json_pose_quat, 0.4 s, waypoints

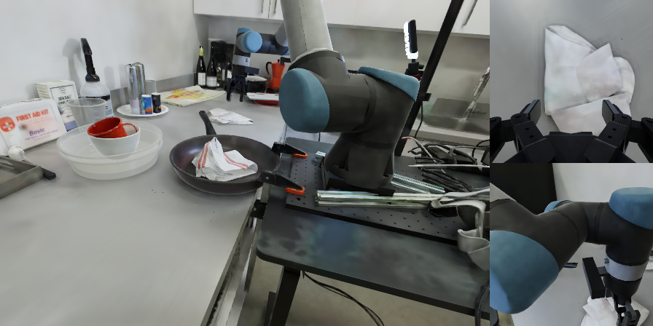R 463 -559 96, 6 10 -99, 53 84 12, 75. Camera 164 557 351, 17 -87 -46, -97 -24 9
{"arm": {"position": [0.463, -0.559, 0.096], "rotation": [0.016, 0.277, 0.959, 0.058], "gripper": 0.075}}

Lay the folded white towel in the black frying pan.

{"arm": {"position": [0.454, -0.572, 0.018], "rotation": [0.030, 0.302, 0.948, 0.094]}}
